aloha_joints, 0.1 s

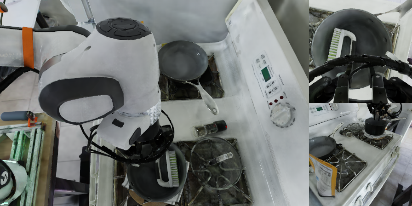R joints -13 -2 18 -116 -18 114 94, 553 -17 180, 3 -28 -96, -99 -14 1, 29. Camera 557 -130 687, 6 45 -89, 99 -12 0
[-0.232, -0.034, 0.316, -2.026, -0.311, 1.990, 1.645, 0.33]

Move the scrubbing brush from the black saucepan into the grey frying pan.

[-0.233, 0.091, 0.314, -1.946, -0.378, 1.973, 1.854, 0.34]
